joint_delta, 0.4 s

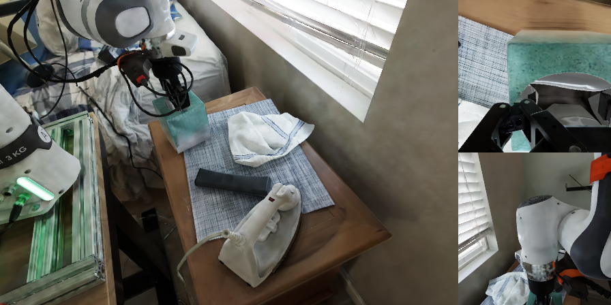R joints 13 14 3 -161 -11 174 19, 331 116 121, -3 0 -100, -17 99 0, 62. Camera 273 -488 551, 19 65 -74, 91 -40 -12

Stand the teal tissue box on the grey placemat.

R531530467504487539514501
